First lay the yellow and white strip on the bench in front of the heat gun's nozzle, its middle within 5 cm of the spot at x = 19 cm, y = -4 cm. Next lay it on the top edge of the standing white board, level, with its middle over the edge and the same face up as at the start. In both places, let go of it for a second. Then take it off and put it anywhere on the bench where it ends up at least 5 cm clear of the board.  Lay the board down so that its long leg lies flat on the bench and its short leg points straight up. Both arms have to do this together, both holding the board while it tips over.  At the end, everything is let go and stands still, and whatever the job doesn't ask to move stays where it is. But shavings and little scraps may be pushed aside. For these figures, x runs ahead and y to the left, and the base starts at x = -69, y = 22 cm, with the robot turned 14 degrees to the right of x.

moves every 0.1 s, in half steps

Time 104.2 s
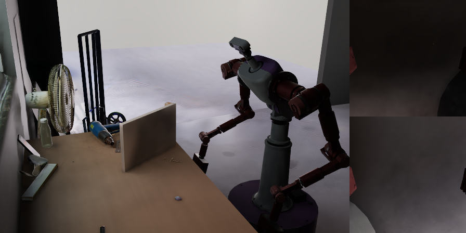C520 R537830817478597494468499595092e630714856 L614828634478597492472501596092e707707658 E500541

R501468498499490504500 L494480494501506503500
R496434507497480510500 L490462491505510504500
R497404510495468515500 L488448486507512504500
R499386510494462517500 L488444479507516504500
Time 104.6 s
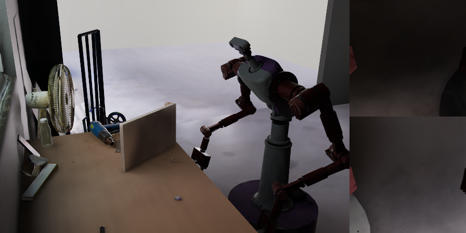C520 R537815816473595485451500587092e633708866 L611819630474596497480497598092e710705650 E500541

R499376508494460517500 L483436480509518505500
R499374508494460517500 L485430476509518505500
R498374506494460517500 L483424475508520507500
R495374509494460517500 L482426477508520507500
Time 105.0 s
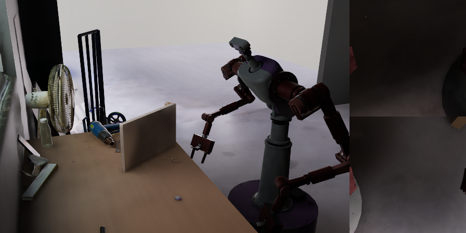C520 R538788815468590470427497568092e633694889 L606803625468595507495491599092e714700634 E500541

R492374506492462512500 L482424477509520505500
R490376505492464510500 L481424479509520505500
R488376505493466508500 L483426480509522505500
R487376502492466504500 L481424479509522505500
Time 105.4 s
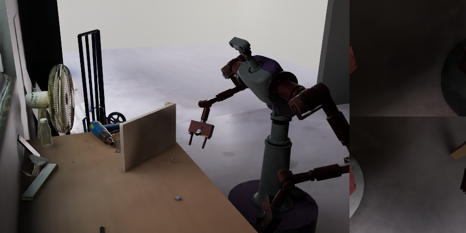C520 R536761815473585455412497547092e623675908 L602786620466592519512485598092e715693617 E500541

R483374501491468501500 L481424479507520504500
R479376501492470499500 L483424482505522504500
R478376497492472498500 L484422484506522502500
R474376496493472496500 L484422484506522502500
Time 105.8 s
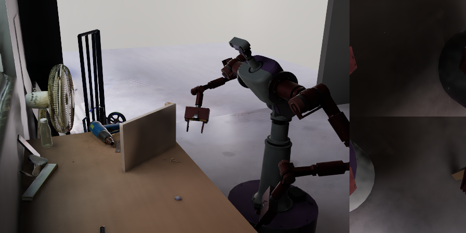C520 R533734814486581444403502526092e608659919 L597768616467590528529481594092e711687603 E500541

R475376494492472493500 L482422486505524504500
R473378493492474491500 L482422486504522501500
R464380488494476492500 L482420490504522501500
R457378482494476494500 L482420490503524503500
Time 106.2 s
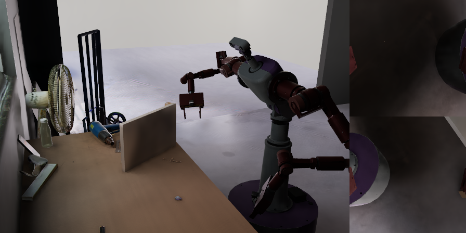C520 R529709811505578437401511506092e588653920 L592751613470588536546480586092e705681592 E500541

R452388474497478495500 L483420493504524501500
R433378459499478497500e339706387 L482420492502524501500
R417386438504480499494e284734291 L481418494502524501500
R425418438499490510494e325686272 L479416493500524500500
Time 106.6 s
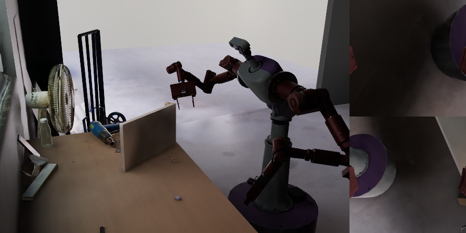C520 R517689804515578439401513493088e561684899 L587732612476587543562480576092e695678583 E500541

R457458457493498508500e417604338 L489452494500512500500
R482486484495502503500 L499490497
R494496498 L504504501
R496498505 L503504503
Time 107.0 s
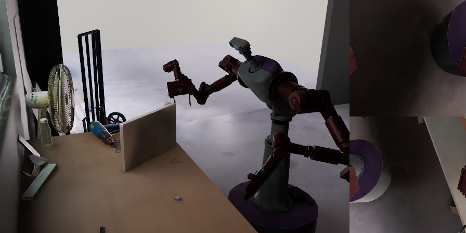C520 R513685799514576437401511491087e550696879 L587728611477587543565481574092e693677580 E500541

R496500505 L503502503
R496500505
R496500505
R497500503
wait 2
R501500504e506498508
R498502512500506500500e517492525
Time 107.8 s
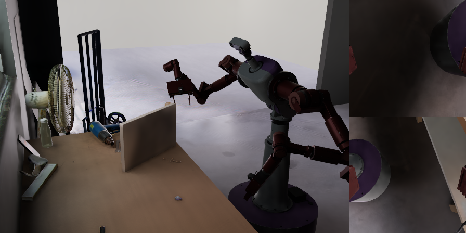C520 R513685800513576437401511493087e551695881 L587728611477587543565481574092e693677580 E500541

R494508525498510499500e536484550
R492510537497512501500e553472570
R491510547499516502500e564458586
R490508556501518503500e574438596
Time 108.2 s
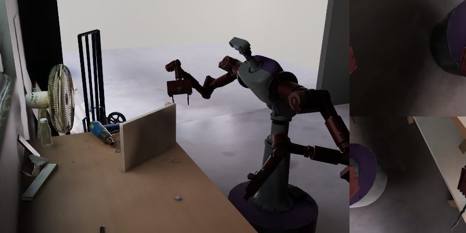C520 R510686808505575434401510503087e562687896 L587728611477587543565481574092e693677580 E500541

R487502559503518505500e579416601
R486498556504518506500e577392599
R486490550506516508500e569370592
R483484541508512509500e557352577
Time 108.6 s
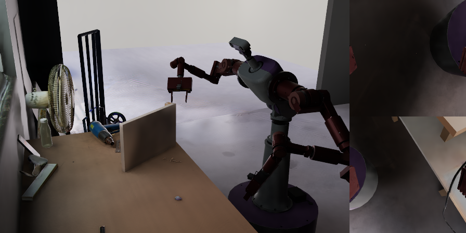C520 R506684819492577436401504516087e577663916 L587728612477587543565481574092e693677580 E500541

R483484528510508508500e538336559
R479484512511506510500e521326540
R480486496512502508500e502324520
R481494479511498506500e479330500
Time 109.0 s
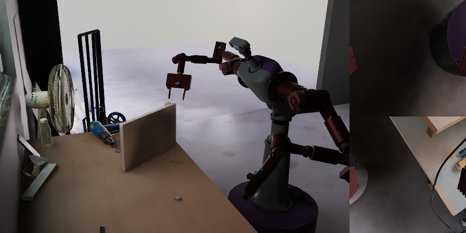C520 R502681820484580442402495520087e581628924 L586728612477587543565481573092e692677580 E500541

R484500465511496506500e464346482
R487504456509494505500e453362468
R489510450507494504500e448384458
R494514452506494502500e447406456
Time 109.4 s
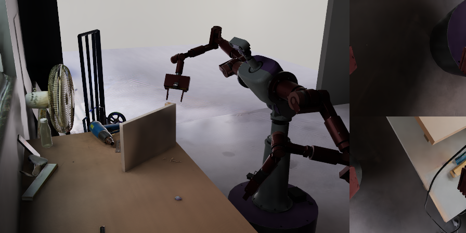C520 R499681811483582446402491517087e572601918 L586728612477587543565481573092e692677580 E500541

R499516458504494501500e453430458
R500514466504494501500e462452467
R502510480e477474480
R500504494e492490493
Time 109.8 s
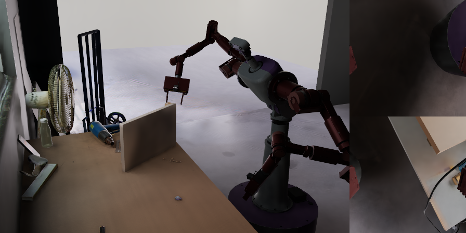C520 R499684805484583447401490513087e565591912 L586728612477587543565481573092e692677580 E500541

hold
hold
hold
hold
R481498475504500499473 L489484501494502498468
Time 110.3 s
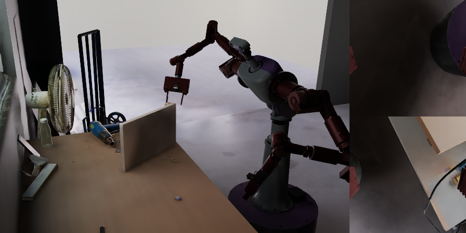C520 R498684804485584447401490513078e563589909 L586728612478588543565480573082e691677579 E500541

R461494450508498496473 L480466502490506497468
R443494427512496495491 L472446504485508495488
R431492413516498495500 L463432503480510496500
R428492404516498495500 L457424503478512495500
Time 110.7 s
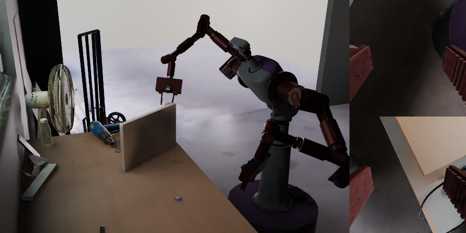C520 R485681788488588455401492511061e544577889 L581717613485593533568485572062e675677574 E500540

R426492401516496495500 L456422505478512495500
R424492402516496495500 L454418506478512495500
R425490400516496495500 L454418506477512495500
R429492400516496495500 L453418508477512495500
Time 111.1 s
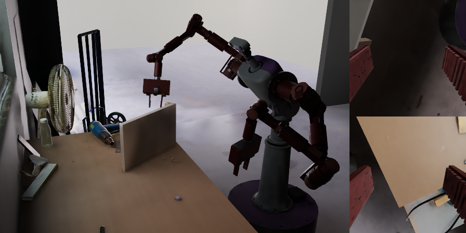C520 R468679767493594466400495507060e526574859 L572700615493598518574493567061e646675571 E500540

R427492401516496495500 L451416509478512495500
R426490403516496495500 L458424507480512496500
R428494404514498494500 L460428506482510496500
R444492419511498497500 L469444505485508495500e435430494
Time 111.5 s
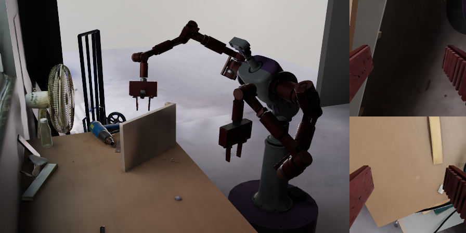C520 R453676748497597476400498505060e516580830 L564685616498600504579499561061e622667572 E500540

R456494440509498499500 L475458505488506498500e460426487
R477500467 L488476498494502500500
R497504489 L496492499
hold
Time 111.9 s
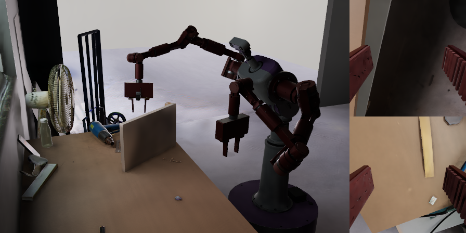C520 R449676741498598479400499504060e514585818 L562681616499600500580501560061e618659571 E500540

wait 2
B505498504
B509497509
B514496514
B517495517
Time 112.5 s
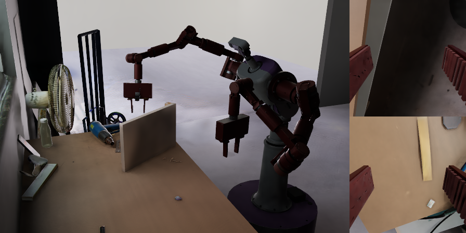C520 R447676738498598479400499503060e511585817 L562681615499600500579501561061e618659570 E500540

B518495518
B518494519
B518494519
B518494519
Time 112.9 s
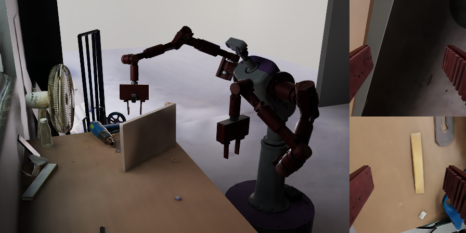C520 R443676730499598479400499499060e504585811 L562681611499600500577501564061e620659568 E500540

B519494519
B519494519
B519494519
B518494519
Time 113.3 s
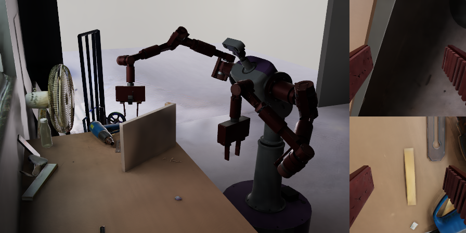C520 R439676722500598479400499496060e497585805 L562681607499600500574501567061e621659567 E500540

B518494519
B518494519
B518494519
B518494519
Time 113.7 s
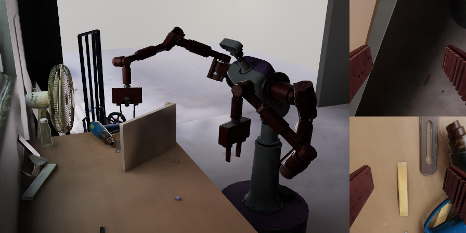C520 R435676714500598479400499492060e491585799 L562681604499600500572501569061e623659565 E500540

B514495514
B509496509
B505497504
hold
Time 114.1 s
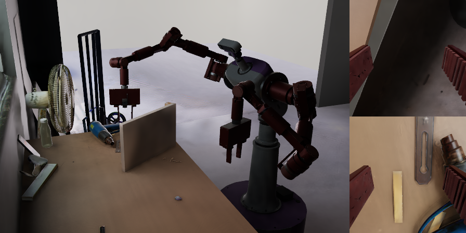C520 R434676710501598479400499490060e487585796 L563681602499600500571501571061e624659565 E500540

hold
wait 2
R503522526504500500500
R506546552509500500500
R508566575513500502492
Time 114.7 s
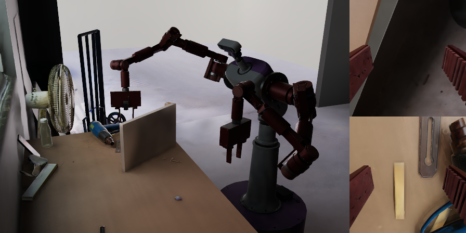C520 R434680714501598482401499489060e486585798 L563681602499600500570501571061e624659565 E500540

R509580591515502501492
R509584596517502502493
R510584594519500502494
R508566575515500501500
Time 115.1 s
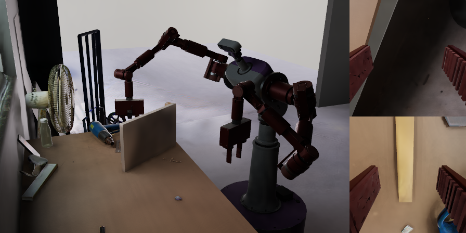C520 R437700736500600496401499490048e485585805 L563681602499600500570501571061e624659565 E500540

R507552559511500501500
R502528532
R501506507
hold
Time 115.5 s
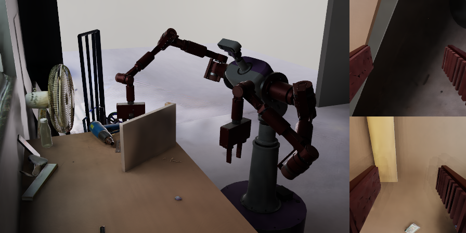C520 R437706743499600501401500490048e484586807 L563681602499600500570501571061e624659565 E500540

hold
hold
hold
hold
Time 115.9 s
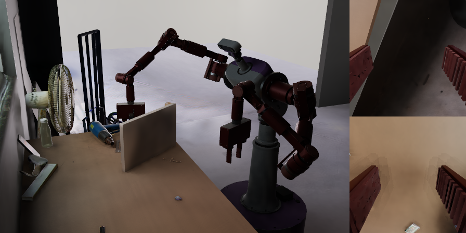C520 R437706743499600500401500490048e484586807 L563681602499600500570501571061e624659565 E500540

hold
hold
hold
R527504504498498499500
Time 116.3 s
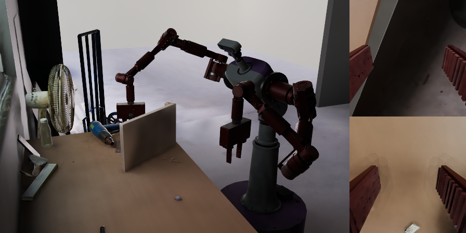C520 R438706743499600500401500490048e484586807 L563681602499600500570501571061e624659565 E500540

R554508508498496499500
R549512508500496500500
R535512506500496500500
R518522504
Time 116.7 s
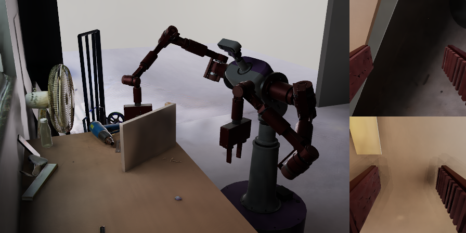C520 R448709743500600499401500487048e485583809 L563681602499600500570501571061e625659565 E500541

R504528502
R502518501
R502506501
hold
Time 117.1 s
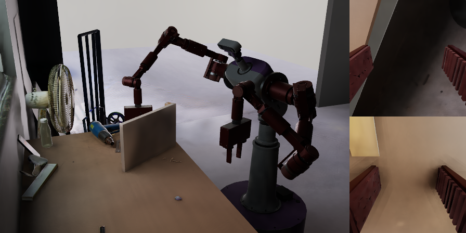C520 R448711743500600499401500487048e485583809 L563681602499600500570501571061e625659565 E500540

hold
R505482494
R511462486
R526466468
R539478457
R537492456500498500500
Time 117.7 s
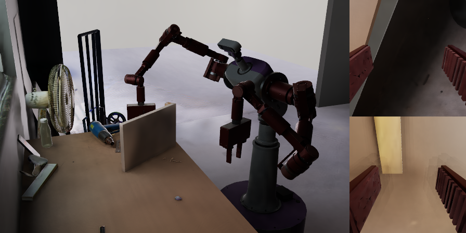C520 R454706737500600499401500487048e487580806 L563681602499600500570501571061e624659565 E500541

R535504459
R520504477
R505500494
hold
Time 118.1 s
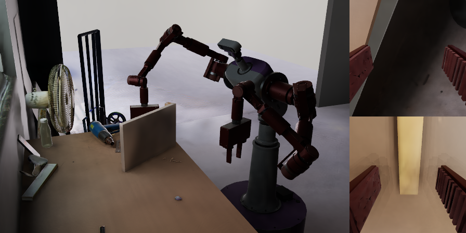C520 R458706732500600499401500486048e488580801 L563681602499600500570501571061e624659565 E500541

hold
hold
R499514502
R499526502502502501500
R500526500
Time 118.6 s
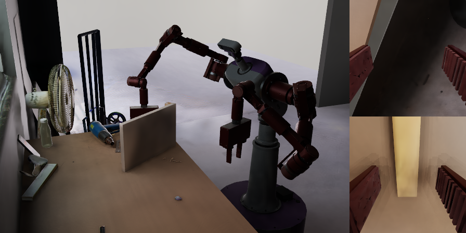C520 R457707732500600499401500487048e488580801 L563681602499600500570501571061e624659565 E500541

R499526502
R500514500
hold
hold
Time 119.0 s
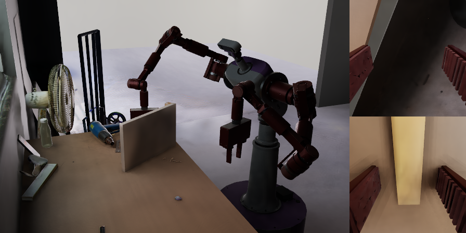C520 R458711733500600500401500488048e487582800 L563681602499600500570501571061e624659565 E500541

hold
R500500500500500500464
R500498500500500500464
R500498500500500500486
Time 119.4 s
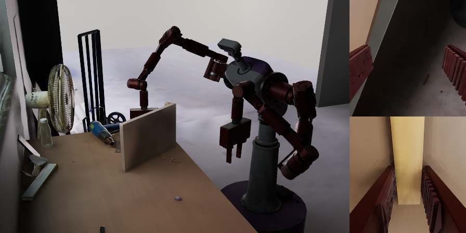C520 R457711732499600500401499488020e487582800 L563681602499600500570501571061e624659565 E500541

R500500500500500500492
R495474491500504500492
R493446483500506500492
R476450453500516500490
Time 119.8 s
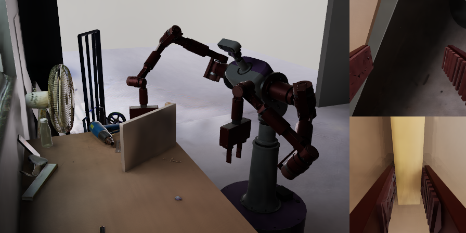C520 R456705730500600500400500492020e488582798 L563681602499600500571501571061e624659565 E500541

R461458421499528502490
R452480401499530502490
R454508393501530498490
R458530411498526499490
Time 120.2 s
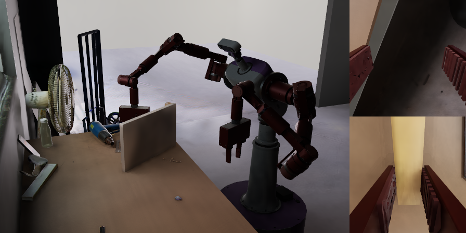C520 R445701709499600499401499515020e489591782 L562681602499600500571501571061e624659565 E500540

R471546435500522500490
R485544466500512500490
R497540488
R499520497500502500521
